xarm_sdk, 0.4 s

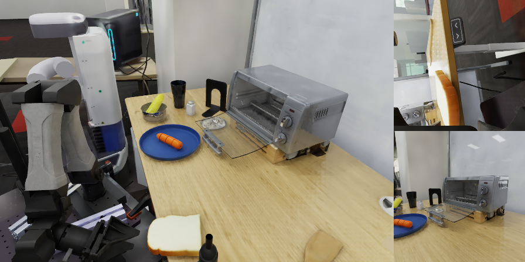R -23 -265 17, 60 -71 -37, -25 28 -93, 54. Camera -186 -650 562, 61 60 -52, 70 -71 0
arm.set_servo_cartesian([-22.5, -264.9, 16.5, -111.9, -0.9, -139.7])
arm.set_gripper_position(626)

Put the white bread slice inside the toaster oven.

arm.set_servo_cartesian([-10.0, -274.3, 16.0, -112.1, -0.3, -139.9])
arm.set_gripper_position(620)
